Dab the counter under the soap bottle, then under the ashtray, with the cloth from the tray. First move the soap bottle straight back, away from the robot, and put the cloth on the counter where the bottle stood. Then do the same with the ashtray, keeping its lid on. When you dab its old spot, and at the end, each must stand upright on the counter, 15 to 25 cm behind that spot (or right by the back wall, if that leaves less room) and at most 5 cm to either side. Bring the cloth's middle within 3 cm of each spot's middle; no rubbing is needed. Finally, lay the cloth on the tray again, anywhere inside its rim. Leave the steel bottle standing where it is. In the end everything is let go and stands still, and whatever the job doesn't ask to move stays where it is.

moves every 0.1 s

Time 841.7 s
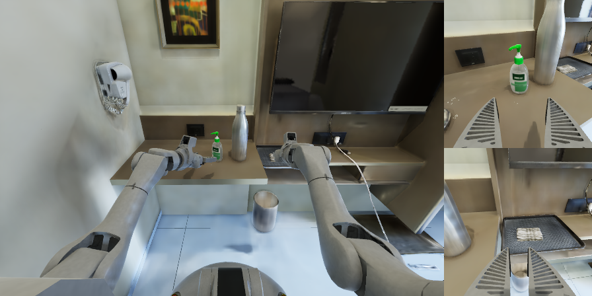C528 R577619452509548587599501489035e555585297 L483617445538543582591500458098e432586293 E500527

R502506486499498500500 L502502487 B520511498
R503507486 L502502487 B520511497
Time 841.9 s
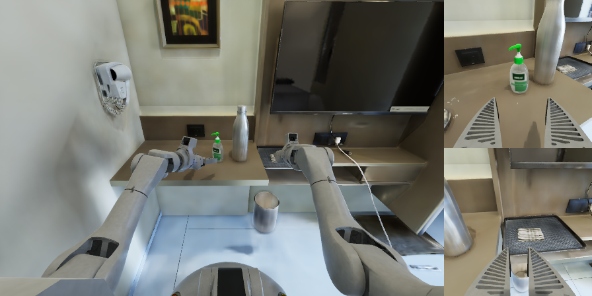C528 R572613452508548587600501490035e550581297 L478611444538543582591500458098e426582293 E500527

R504507486 L502502488 B520511497
R503507486 L502502488 B520510497
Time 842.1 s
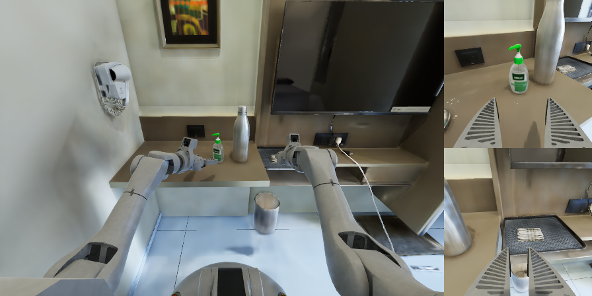C528 R576617450508548587600501491035e554586295 L482615442538543582591500458098e430587291 E500527

R503506486 L502502488499498500500 B520510497
R504507486 L502502487 B520511497
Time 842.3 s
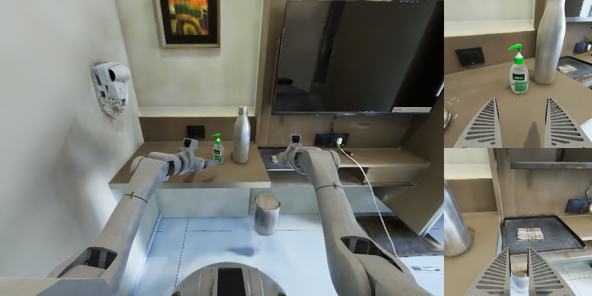C527 R576617447508548587599501490035e553588293 L482616440538544582591500458098e428588290 E500527

R504507486 L502502487 B520511497
R503507486 L501503488 B520511497
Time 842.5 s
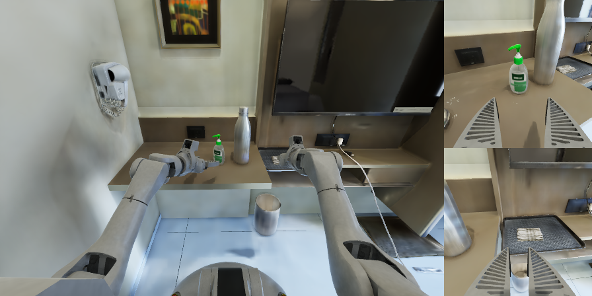C527 R579619447507548587600501491035e556591293 L484617438537544582591500459098e432591288 E500527

R503506486 L501503488 B520511497
R503506486498499500500 L501502488 B520511497
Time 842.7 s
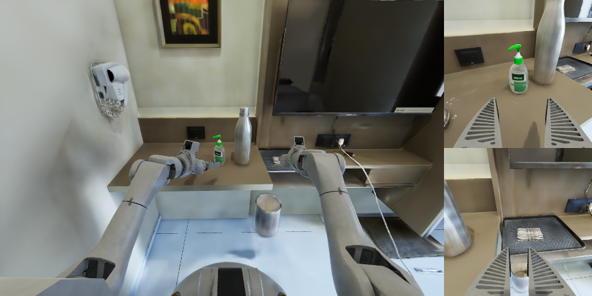C529 R578620442507548587600501491035e555593289 L484619434537544582591500459098e430594285 E500527

R504506487 L501502487 B520511497
R504506487 L501502487 B520511497
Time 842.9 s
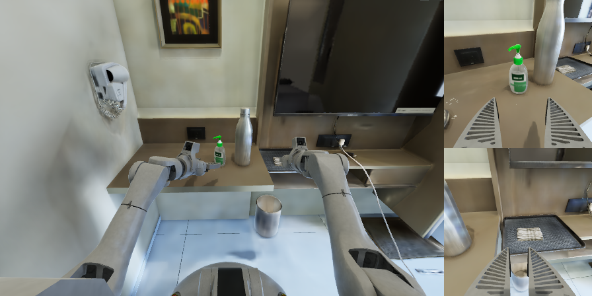C527 R578615438508549587600501491035e554589286 L483613429537544582591499459098e428590281 E500527

R503506486 L501503488 B520511497
R503506486499499500500 L501503488500498501500 B520511498
